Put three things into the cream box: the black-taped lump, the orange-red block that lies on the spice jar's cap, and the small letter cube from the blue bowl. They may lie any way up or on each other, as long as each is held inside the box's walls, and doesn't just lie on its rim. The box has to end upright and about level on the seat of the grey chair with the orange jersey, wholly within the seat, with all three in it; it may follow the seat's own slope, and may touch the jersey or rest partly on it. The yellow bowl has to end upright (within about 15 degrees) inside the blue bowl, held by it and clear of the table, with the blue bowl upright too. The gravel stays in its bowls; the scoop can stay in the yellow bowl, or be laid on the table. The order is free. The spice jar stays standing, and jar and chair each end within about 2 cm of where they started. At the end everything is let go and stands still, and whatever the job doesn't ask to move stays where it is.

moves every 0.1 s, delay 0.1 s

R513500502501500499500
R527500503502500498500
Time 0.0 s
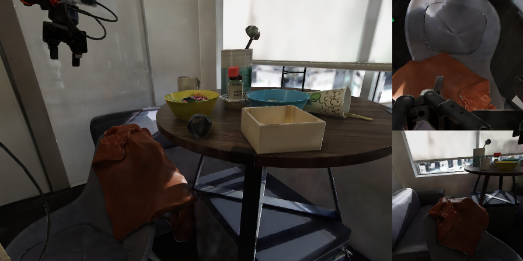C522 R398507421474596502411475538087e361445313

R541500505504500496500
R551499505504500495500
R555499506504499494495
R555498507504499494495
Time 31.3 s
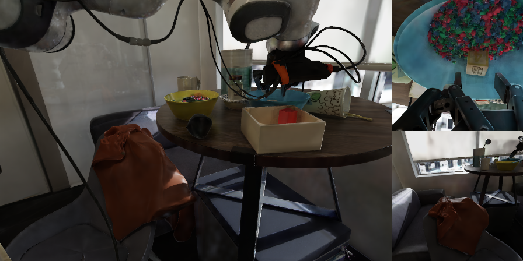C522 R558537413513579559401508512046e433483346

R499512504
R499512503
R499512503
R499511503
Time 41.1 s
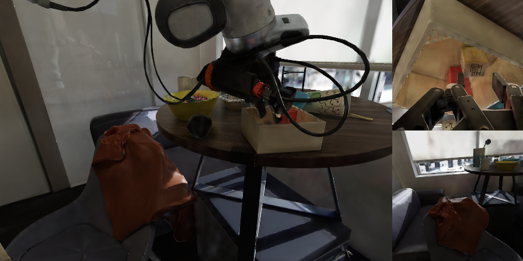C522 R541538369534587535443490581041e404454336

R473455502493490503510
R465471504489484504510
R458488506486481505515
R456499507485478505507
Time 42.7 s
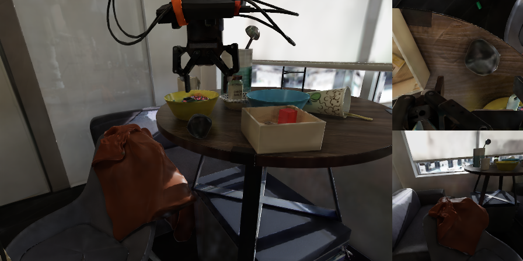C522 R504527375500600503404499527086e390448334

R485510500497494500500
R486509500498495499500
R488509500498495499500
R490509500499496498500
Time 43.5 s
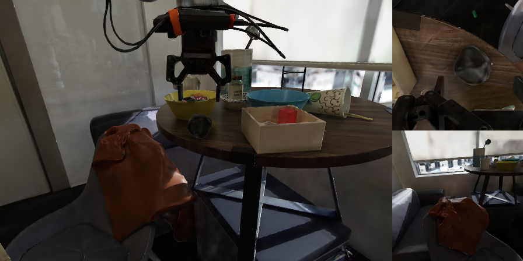C522 R500531374497600500403497523086e390448334

R497503502500497497500
R497502502500497496500
R497502502500497496500
R496502501500498497500
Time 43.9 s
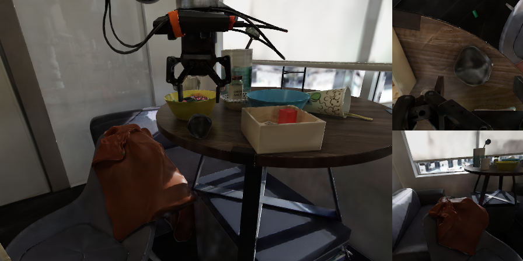C522 R500532375498600499402498522086e389448334

R496501501
hold
hold
hold
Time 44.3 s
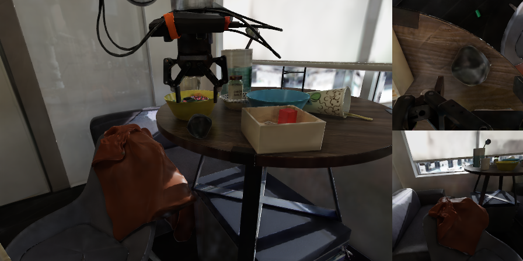C522 R498532375500600500402500520086e387447333

R502500500
R502500500
R502500500
R502500500
R502500500
R502500500
R502500500
R502500500
R502500500
R502500500
R502500500
R502500500
R502500500
R502500500
R502500500
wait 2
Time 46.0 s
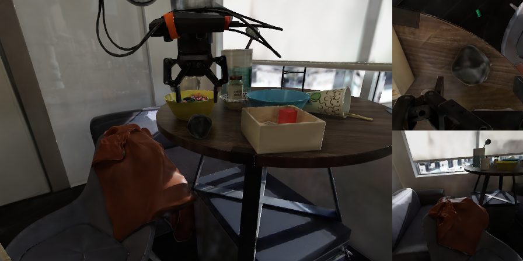C522 R499532375500600500402500520086e387447333

hold
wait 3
R499511500
R500521500
R500523500
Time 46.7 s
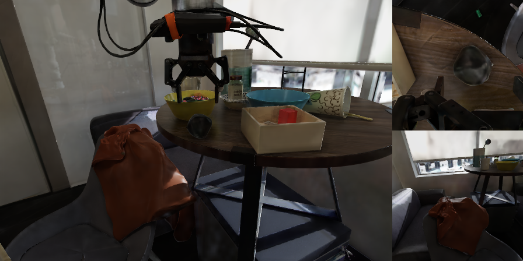C522 R499533375500600499402500520086e388447334

R500526500
R500525500
R499522500
R498518500
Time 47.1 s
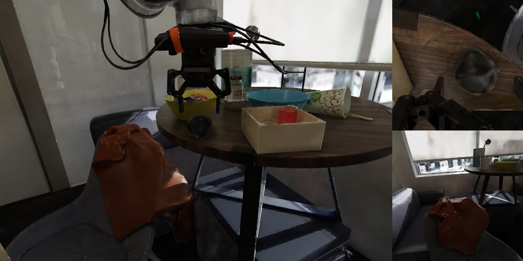C522 R500539375499600498402499521086e390448335

R497512501
R497510501
R497510501
R498512501
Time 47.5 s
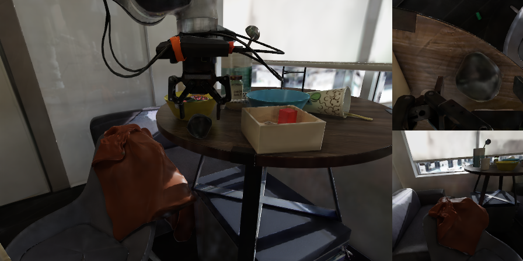C522 R500543374499600498402499521086e391448336

R498513501
R498512502
R498510502
R497508502
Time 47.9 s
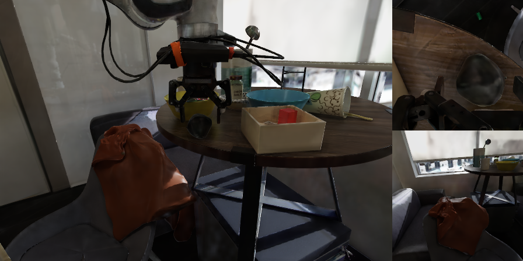C522 R500545374499600497402500521086e391448336

R497505502503499499500
R497504502503499499500
R497504502503499499500
R497504502503499499500
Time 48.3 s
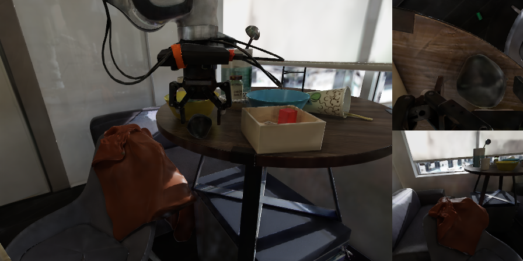C522 R500546374499600497402500521086e392449336

R496503501
R496501501
R496498500
R496497500
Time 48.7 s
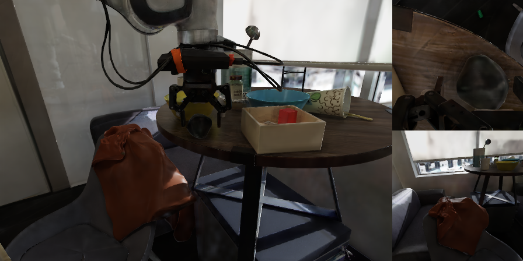C522 R500548375500600499402500520086e392448336

R497496500
R498497500
hold
hold
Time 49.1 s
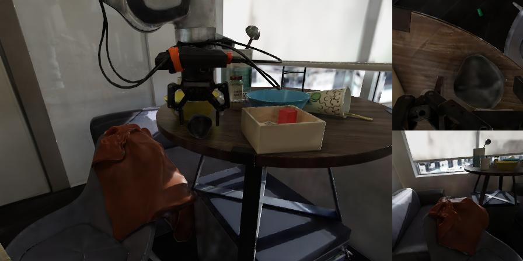C522 R499546375500600500402500520086e390448335

hold
hold
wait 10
R501501501499500500460
R501501501500500500460
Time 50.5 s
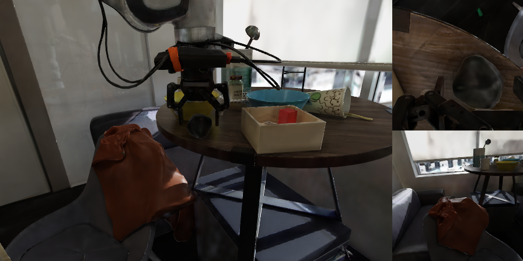C522 R499547375500600500402500520085e390448335

R501501501500500500460
R501500501500500500460
R501500501500500500460
R501500501500500500460
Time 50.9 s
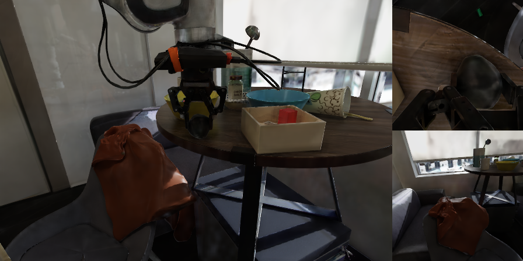C522 R499547375500600500402500520056e390448335

R501500501500500500460
R501500501500500500460
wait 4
R501485500
R501470500
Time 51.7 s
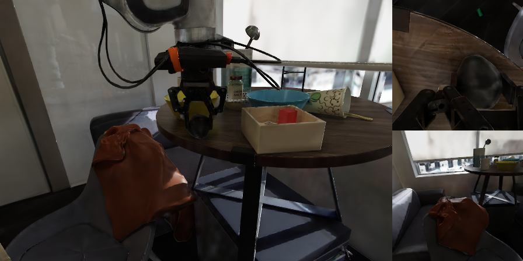C522 R499546375500600500402500520056e390448335

R503448499
R503431497
R513435491499499500490
R522447485499497500490
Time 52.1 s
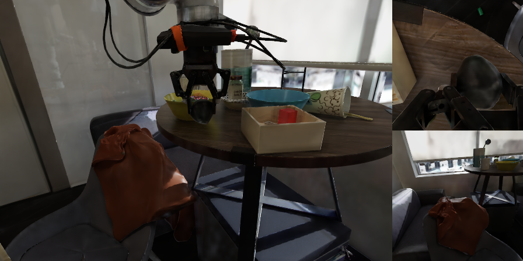C522 R502535376501600501402500519056e391448335

R532468478499496500490
R540485474499495500490
R545495475499495501490
R547499476499495501490
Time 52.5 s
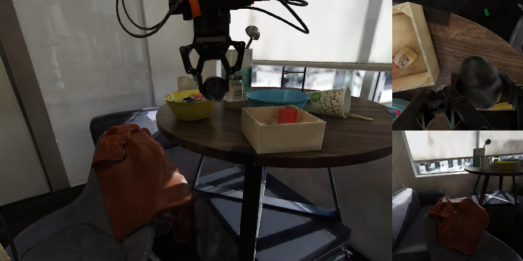C522 R511524371503600501401503515056e394449336

R548498478499495501490
R548495479499495501490
R547493479499495500490
R547492479500495500490
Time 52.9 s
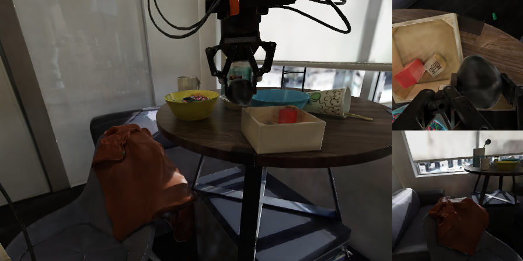C522 R524525365504600501401504510056e405455339

R547494479500494500490
R548495479500494500490
R542507481499495500490
R535518484499497501490
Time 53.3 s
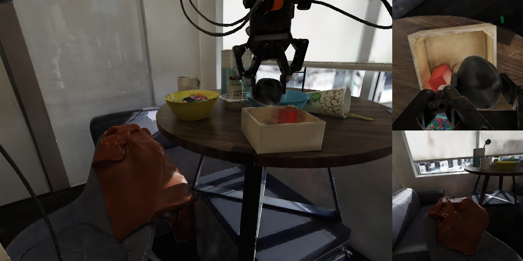C522 R538525360505600502400505505056e416462340

R522528490
R511530494
R505522497
R502516497
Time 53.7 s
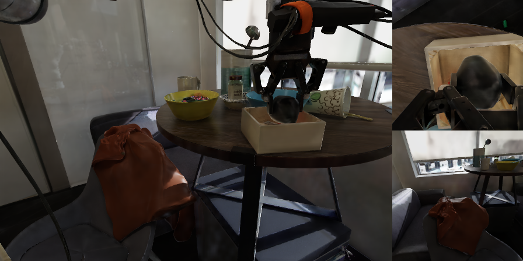C522 R545535357503600500400503503056e423469341

R500511497
R498510497
R496509497
R495508497
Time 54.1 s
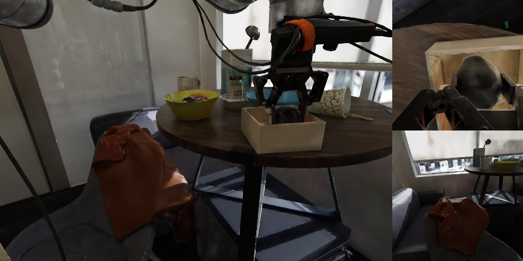C522 R546540357503600500400503503056e425471342

R495507497
R495506498
R495505498
R495504498
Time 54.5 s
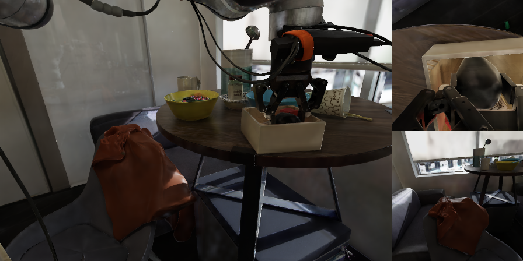C522 R546543357503600500400503503056e425471342

R495503498
R495501498
R495499498
R495497498
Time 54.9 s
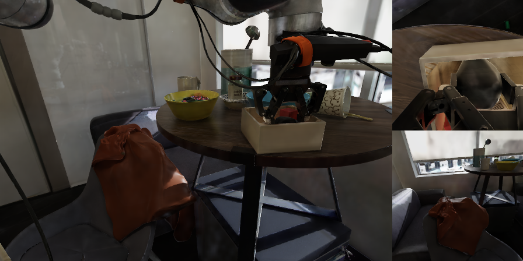C522 R546545357503600500400503503056e425471342

R496496498
R496496498
R495496498
R495496498
R495496498
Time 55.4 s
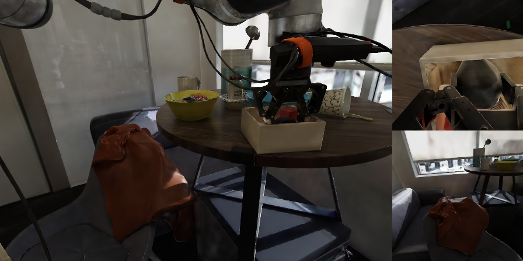C522 R546545357504600500400504503056e424471342

R495496498
R497498499
hold
hold
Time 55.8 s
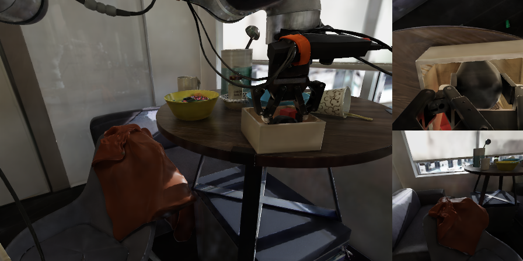C522 R545544357504600501400504503056e423469341

hold
hold
hold
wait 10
R502500500500500500514
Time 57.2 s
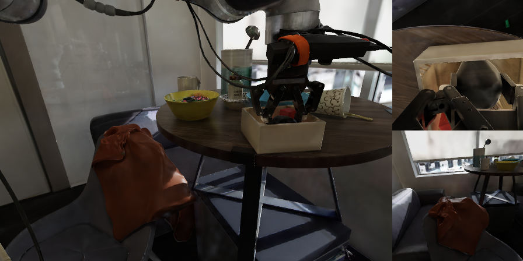C522 R544544357504600501400504503056e423469341

R502500500500500500510
R502500500500500500510
hold
hold
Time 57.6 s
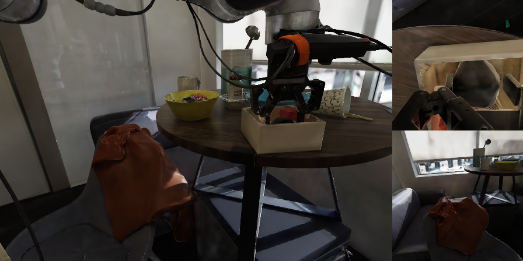C522 R544544357504600501400504503066e423469341

hold
hold
hold
hold
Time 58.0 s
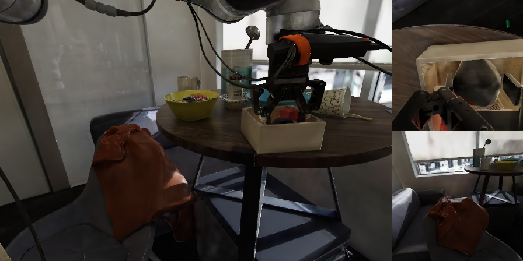C522 R545544357504600501400504503066e423469342

hold
hold
R499484499
R498469500
R492456502498499501493
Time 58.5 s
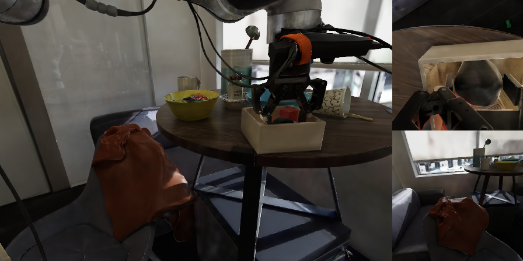C522 R545543357504600501400504503066e423469341

R485449504497498502493
R474463506494497502480
R467478506491497502486
R465492505490497503488
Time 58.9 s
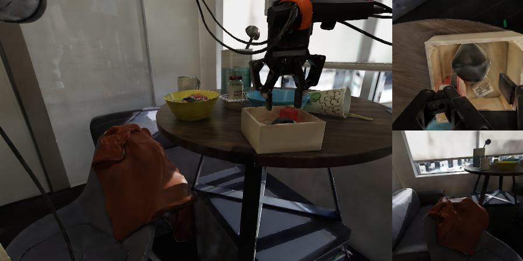C522 R543531359504600500400504500051e422468342

R464500503490498503489
R466503500492499503490
R468502497493500502492
R471500495494500501500
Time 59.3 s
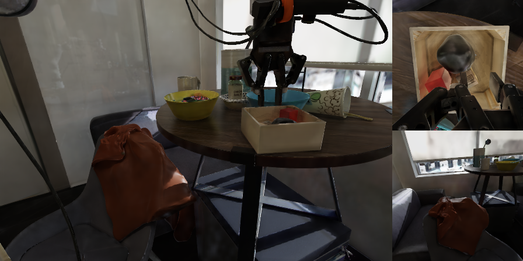C522 R537530362502600494400502496034e419466344

R476499494495501501500
R478498495495501500494
R480499495495501500494
R479500496495501500500
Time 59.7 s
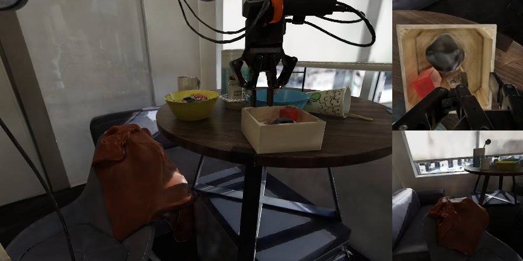C522 R533530363500600491400500494030e416463344

R480500496495501500500
R482499496495501500500
R484499495496501499500
R486498495496501499500
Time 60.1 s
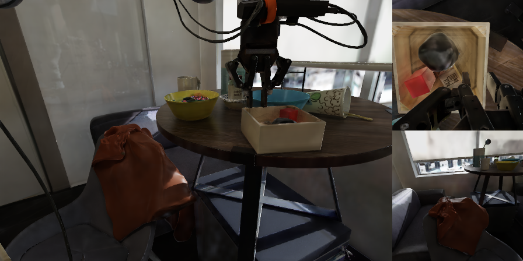C522 R531531363500599489400499494028e415462344

R487498494497501499500
R488498494497501499500
R489498494497501499500
R489499494497501499500
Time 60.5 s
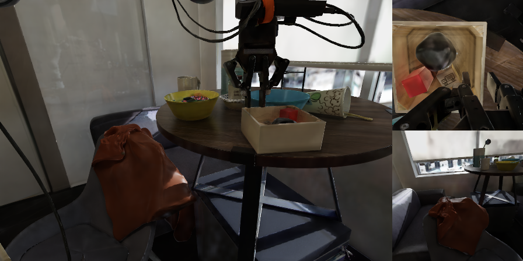C522 R530531363500599488400499493028e414462344

R490500496
R491503497
R494505497
R497506498
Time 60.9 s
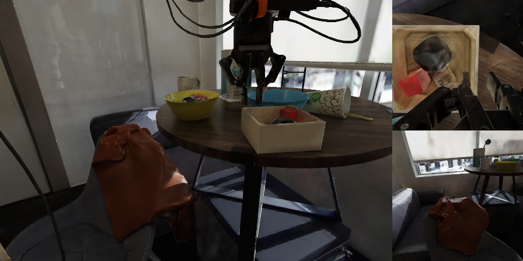C522 R528529362501599486400500494028e411460343

R500504499
R502502500
R503500500
R503499501
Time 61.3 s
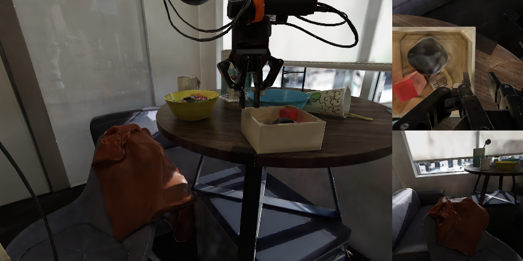C522 R527531362500599486400499494028e410459343

R503499501
R503499501
R503499501
R503499501
R503499501
R502499501
R502500500
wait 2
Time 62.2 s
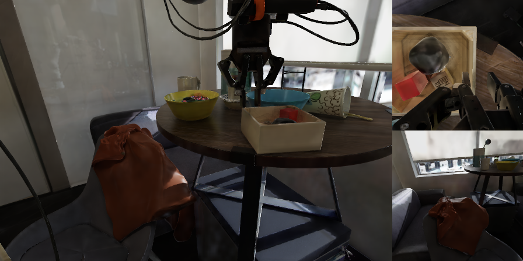C522 R527530362501599486400500494028e411459343

hold
hold
hold
hold
hold
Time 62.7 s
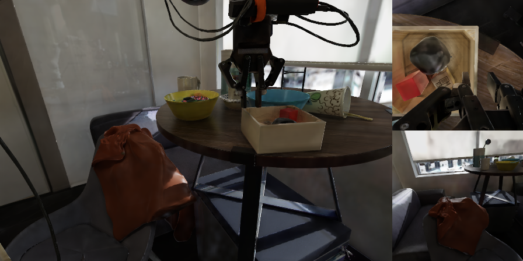C522 R528530362501599486400500494028e411460343

hold
hold
hold
hold
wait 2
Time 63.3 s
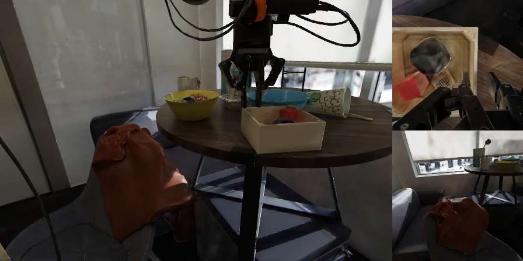C522 R528530362500599486400499495028e411460344

hold
R500511501
R500521500
R500528500
R501532500
R500527501
R500521501
